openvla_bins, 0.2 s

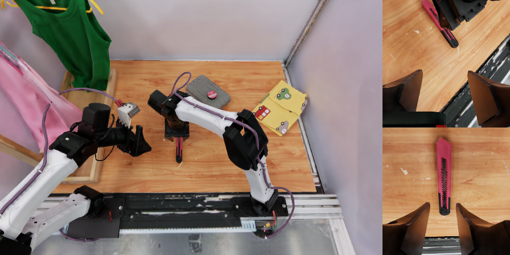R -54 43 856, 1 29 96, 100 -2 0, 41. L -172 55 739, 66 -6 75, 72 33 -61, 70. Camera 844, 2 -47 -88

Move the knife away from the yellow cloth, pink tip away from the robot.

128 128 128 128 128 128 120 134 136 124 128 133 137 254
